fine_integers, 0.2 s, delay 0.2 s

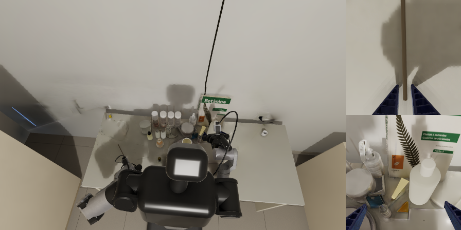R 440 -220 228, 81 12 -58, 15 -99 0, 103. L 176 309 13, 27 20 -94, 59 -81 0, 18. Camera -161 16 1408, 52 3 -86, 8 -100 1
43972,-21961,22804,-27228,-2119,-14086,10340,17605,30894,1295,-28459,-9279,-4974,1829

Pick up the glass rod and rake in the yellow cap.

43972,-21961,22804,-27228,-2119,-14086,10340,17584,30865,1429,-28464,-9246,-4987,1789
